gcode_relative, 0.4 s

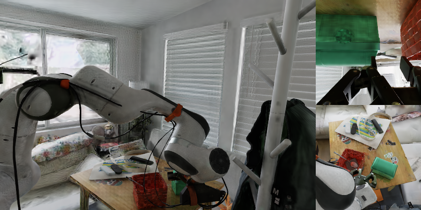R 572 -153 106, 33 75 -57, -91 41 1, 42. Camera -9 -703 519, 63 76 -14, 77 -63 4

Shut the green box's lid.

G91 G1 X-5.2 Y-2.4 Z5.9 A-1.4 B0.6 C0.1 S49.6
